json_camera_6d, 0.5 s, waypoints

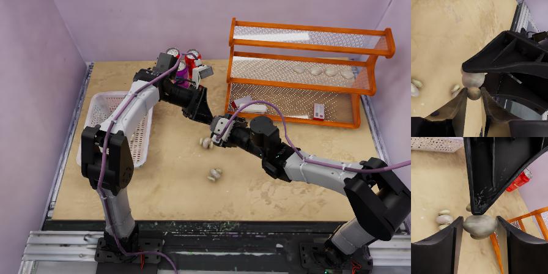R 38 -38 920, -77 -40 50, 39 -91 -14, 42. L 17 -52 911, 90 28 35, 27 27 -92, 18. Camera 963, -4 -51 -86
{"right": {"position": [0.038, -0.038, 0.920], "rotation": [-0.512, -0.091, -0.854, 0.389, -0.911, -0.136], "gripper": 0.042}, "left": {"position": [0.017, -0.052, 0.911], "rotation": [0.351, -0.921, -0.167, 0.275, 0.272, -0.922], "gripper": 0.018}}

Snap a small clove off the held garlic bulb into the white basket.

{"right": {"position": [0.061, -0.029, 0.946], "rotation": [-0.382, -0.509, -0.772, 0.622, -0.759, 0.193], "gripper": 0.000}, "left": {"position": [-0.162, -0.070, 0.941], "rotation": [0.259, -0.964, 0.059, 0.759, 0.165, -0.630], "gripper": 0.000}}
